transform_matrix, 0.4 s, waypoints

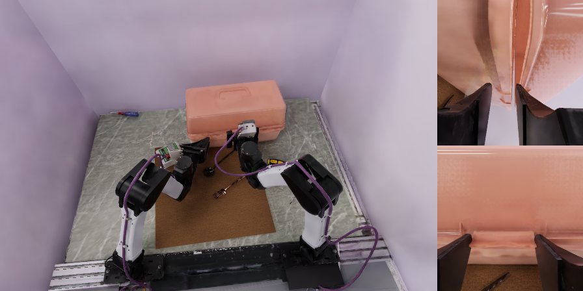R 458 -108 156, 100 5 -3, 5 -100 0, 68. L 451 30 112, 96 -27 -5, 5 -1 100, 26. Camera -117 5 946, 55 -3 -84, -8 -100 -2
right matrix: 0.025 0.053 0.998 0.458 0.003 -0.999 0.052 -0.108 1.000 0.002 -0.025 0.156; gripper: 0.068
left matrix: 0.275 0.052 0.960 0.451 0.961 -0.011 -0.275 0.030 -0.004 0.999 -0.053 0.112; gripper: 0.026

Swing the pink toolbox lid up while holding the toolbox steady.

right matrix: 0.019 0.038 0.999 0.458 -0.002 -0.999 0.038 -0.108 1.000 -0.002 -0.019 0.160; gripper: 0.050
left matrix: 0.262 0.054 0.964 0.451 0.965 -0.010 -0.262 0.030 -0.004 0.998 -0.055 0.112
